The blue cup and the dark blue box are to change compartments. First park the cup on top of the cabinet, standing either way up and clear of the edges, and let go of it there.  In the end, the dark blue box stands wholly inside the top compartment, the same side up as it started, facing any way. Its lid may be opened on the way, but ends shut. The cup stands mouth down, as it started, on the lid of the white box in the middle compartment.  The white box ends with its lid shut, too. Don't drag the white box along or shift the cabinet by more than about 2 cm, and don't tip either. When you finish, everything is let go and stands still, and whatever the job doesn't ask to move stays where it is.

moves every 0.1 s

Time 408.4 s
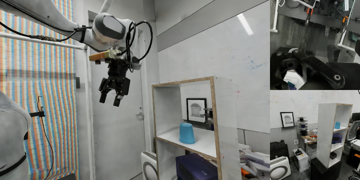C497 R475509350471594484425487565087e391438303

R498505512506504503500
R496511525512509506500
R496514535516514509500
R498516538518517510500
R501515538518518511500
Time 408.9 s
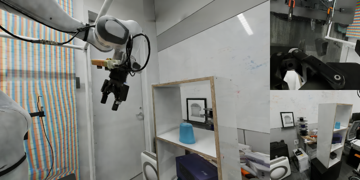C497 R472512360461592503435470570087e393438303

R502513537518519511500
R503510535517520510500
R504508534517521510500
R506506531516522511500
R507505529515522511500
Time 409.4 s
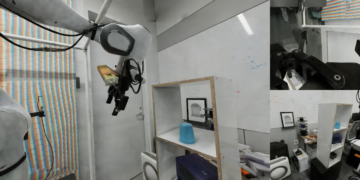C497 R472516373452582532458447574087e397437304

R509504527514522511500
R510504526514523511500
R512503524513523512500
R513502521513523512500
R515502518512523513500
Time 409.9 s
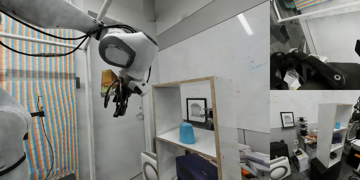C497 R474516381452568556484431571087e398437304

R516502516512524513500
R517502514511524513500
R518502512510524513500
R520501510510524513500
R521501508510524514500
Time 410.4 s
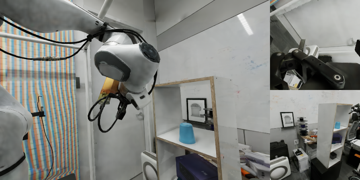C497 R480517387462549578519421559087e399437304

R522502506510524514500
R523503503509524515500
R524505501509524515500
R525505499508524515500
R526506497508523515500
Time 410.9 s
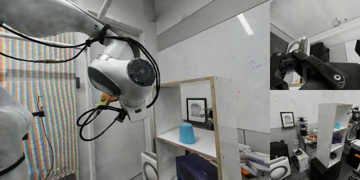C497 R488518389480534592547421540087e399437304

R526506495508523515500
R527507493508523516500
R527508492508523516500
R527510490508523517500
R527511488507523517500
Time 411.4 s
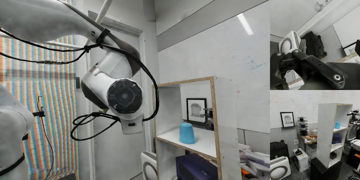C497 R497520388499523597568429518087e400437304

R527512486507523517500
R527512485507523517500
R527513484507523517500
R527515483507523517500
R527516482507523517500
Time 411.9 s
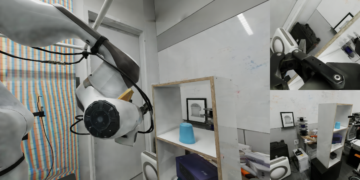C497 R507525383525517595583445488087e401437304

R526517481508523517500
R526518480508522517500
R525519480507522517500
R525521479507522518500
R524522480507522518500
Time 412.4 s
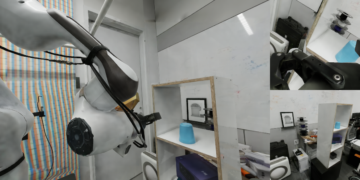C497 R517531376548515586584465459087e404436306

R522522482507521518500
R520523483507520518500
R514517489505514513500
R512517491505513512500
R512516491505513512500
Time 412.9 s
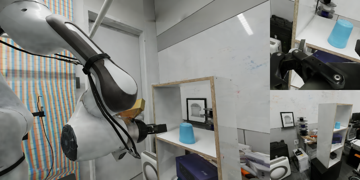C497 R523537370563519575577483439087e407436308

R512516491504513512500
R509513494503509509500
R508511495503508508500
R508509495503507507500
R508509495502507507500
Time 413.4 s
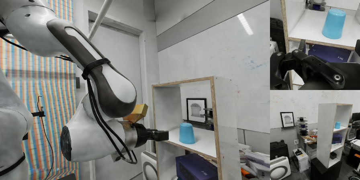C497 R525541367570521568571492430087e409435309

R508509496502507507500
R509509496502507508500
R509509497502507508500
R509507498502506506500
R508504500501504504500
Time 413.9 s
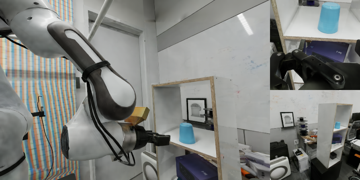C497 R527544366573524564566498425087e410435310

R507503500500502503500
R506502501
R506502501
R505501501
R505501501
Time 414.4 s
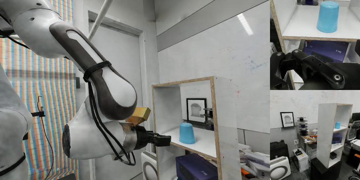C497 R527544365574525563565499424087e411435310

R503501501
R502501500
hold
hold
hold
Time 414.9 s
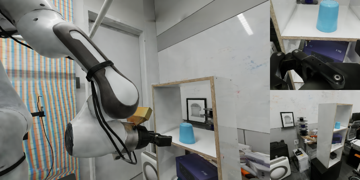C497 R528544366573526563565500424087e412435312

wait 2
R510500506
R521500511
R534501518501498499500
R541504522
R539506521
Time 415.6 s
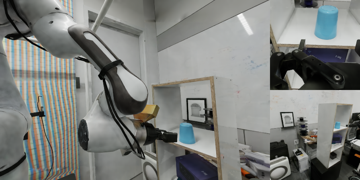C497 R535543369574525563565500424087e417435315

R536507520
R532507517501498499500
R528504514
R524503511
R520501509
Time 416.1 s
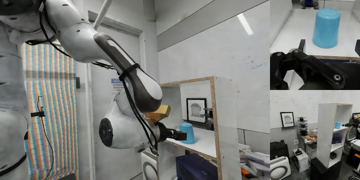C497 R546545376572526564566500425087e428436324

R516500507
R514499506
R512499505502498498500
R512499505502498498500
R511499505502498498500
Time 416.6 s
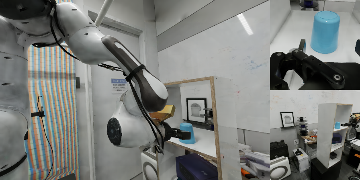C497 R550545378572526564566500425087e431437326

R509499504
R506499504
R503498503
R502498502
R501497501
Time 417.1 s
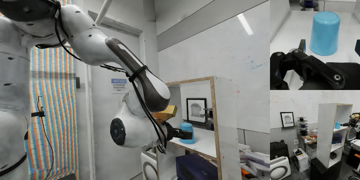C497 R552546379572526564567500425087e433438328

R501497501
R501498500
hold
R500500497
R500500496
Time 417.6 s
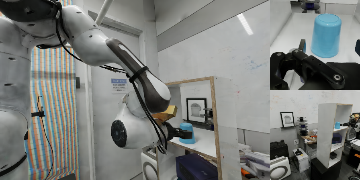C497 R552545379572524566568500426087e433438328

R500500497
hold
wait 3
R508501509
R518502517
R518503517
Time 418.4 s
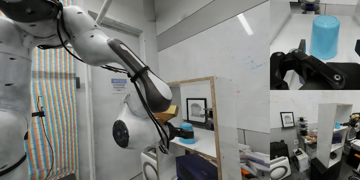C497 R554545380571523566568500427087e434439329

R522505522
R522506522
R522506521
R520505518
R518505516
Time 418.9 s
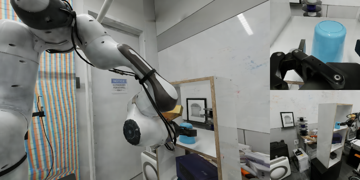C497 R560546386570523567569500428087e439441334

R516504513
R514503512
R512503511
R512503511499503501500
R511503511499503501500
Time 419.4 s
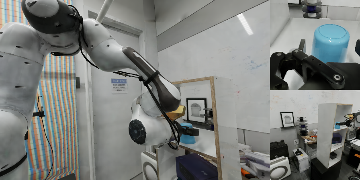C497 R563546389570523567569500428087e442443336

R510503510499503501500
R508503508499502502500
R506502505498502502500
R505502504498502502500
R503502503498502502500
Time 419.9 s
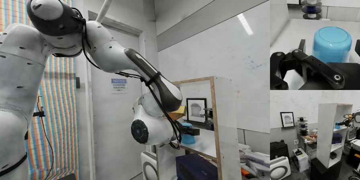C497 R565547391571522567569500428087e443444338

R502502503498502502500
R502502503498502502500
R502501503
R502500503
hold
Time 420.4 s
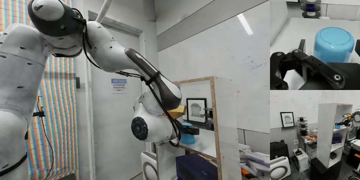C497 R566547392571525566568500427087e443444338

hold
hold
hold
hold
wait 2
R500499499500500499460
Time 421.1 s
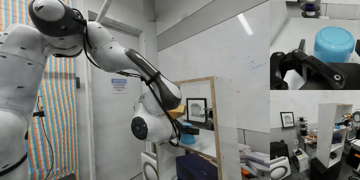C497 R566547392571525566568500426086e443444339

R500499499500500499460
R500500499500500499460
R500500499500500499460
R500500499500500499460
R500500499500500499460
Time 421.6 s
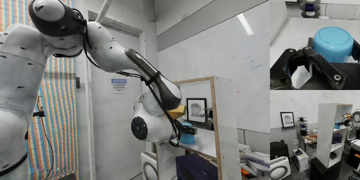C497 R566547392571525565567501426064e443444339

R500500499500500499460
R499500500
R499500500
hold
hold
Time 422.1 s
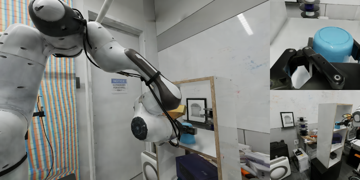C497 R566547392572525565567500426064e443444339

R494490496
R488480491
R477478482
R465478473
R456481467
R451482465
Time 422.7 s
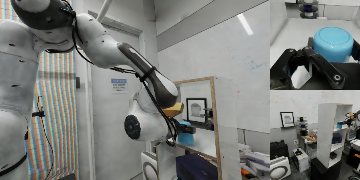C497 R561544385573524564566500425064e438440333

R449481466
R448481468
R459483477
R457471477500497500490
R454459476500497500490
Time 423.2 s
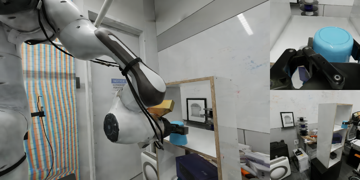C497 R548539374572524565567499426064e424436321

R458441479
R464426484
R471417492502498501490
R477415498502498501490
R481417501
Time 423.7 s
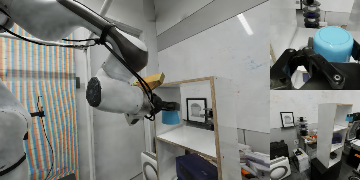C497 R541517370571524566569498427064e404436307

R485419503
R489420503
R491420503500500502490
R493420503
R495419502501500502490
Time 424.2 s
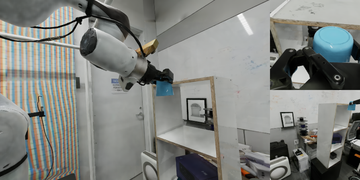C497 R537485372568524569571498430064e391441296

R501422506
R507425509
R520448517501503501490
R531470522501503501490
R539488524500504501490
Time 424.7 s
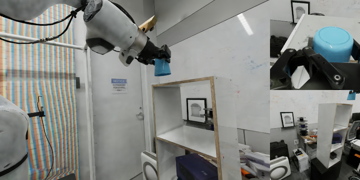C497 R538464378567523571573500431064e390441297

R545499527499504502490
R549502529499504501490
R549501527499503500490
R549500526499503499490
R546499524500503499490
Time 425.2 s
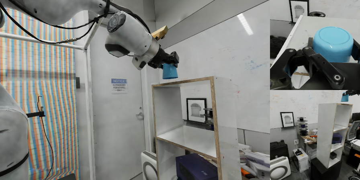C497 R551468389567525570572501431064e404436307

R542497522500503498490
R536496518500503498490
R530497514
R524497510
R519498508
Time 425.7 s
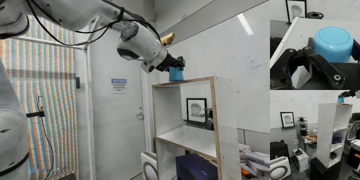C497 R560471396568526569571500429064e414435316

R516497506
R514496505
R511494504
R509495503
R508497502
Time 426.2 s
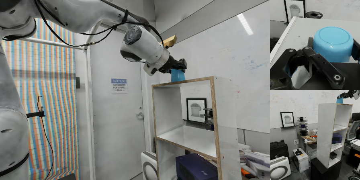C497 R563472398569525568570500429064e417435319

R507499502
R506499501
R506499501
R505499501
R505499500
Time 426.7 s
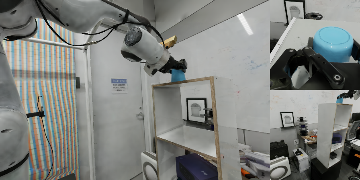C497 R563472398569524568570500429064e417435319

R505499500
R505499500
R504499500
R503499500
R502499500
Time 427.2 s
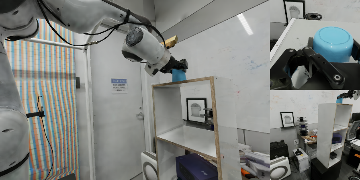C497 R565472398569524568570500429064e418435319

hold
hold
hold
hold
R499499500500500500524
R499499500500500500524
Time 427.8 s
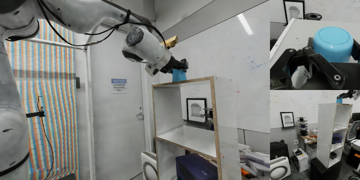C497 R565472398569524568570500429067e418435320

R499499500500500500524
R499499500500500500517
R499498500500500500508
hold
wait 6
R488499489
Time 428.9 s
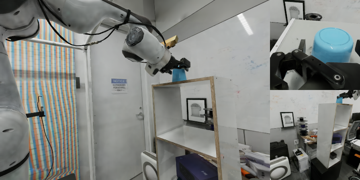C497 R565472398569524568570499429088e418435319

R477498479
R477500479
R469501471
R464502467
R459503462
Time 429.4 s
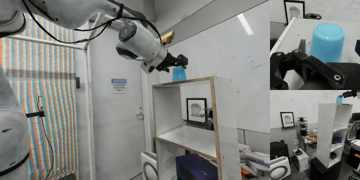C497 R559470391569523568570499429088e411435312

R466504471
R464504470
R462506469
R459507465
R466507472
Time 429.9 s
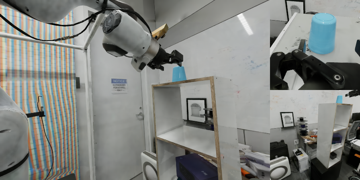C497 R548469380569523568570499429088e401437302

R466515473498499499460
R466524474495499497460
R466531473492498495460
R472541478489498492460
R478547483488497490460
